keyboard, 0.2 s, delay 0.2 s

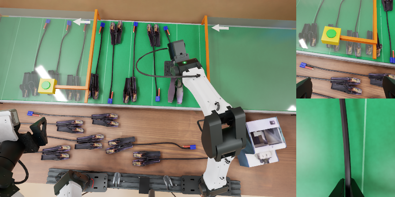R 129 795 341, 0 92 40, 100 0 0, 7. L -343 574 69, -3 66 75, 99 -7 11, 79. Camera 858, 2 97 25, 100 -2 0

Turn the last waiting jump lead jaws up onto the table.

R> a3 r20 s7 k1 q1 j4 x7 L> d22 f9 w11 k2 e3 l8
